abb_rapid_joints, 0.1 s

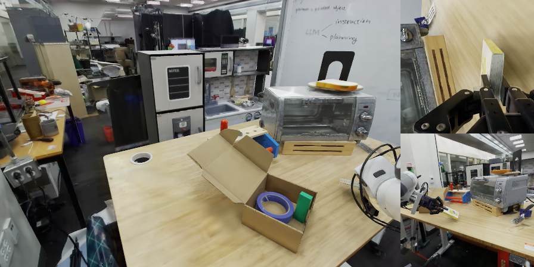R joints 11 7 11 -156 -91 121 70, 409 -26 69, 45 -73 -52, -27 44 -85, 12. Camera 266 634 475, 76 -47 -44, -52 -85 0
MoveAbsJ [11.4,7.1,10.9,-156.2,-90.6,121.2,70.5], vmax, fine, tool0;
g_MoveTo 12.5;

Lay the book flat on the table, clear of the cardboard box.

MoveAbsJ [11.5,11.2,10.7,-153.7,-91.7,119.3,72.0], vmax, fine, tool0;
g_MoveTo 0.0;
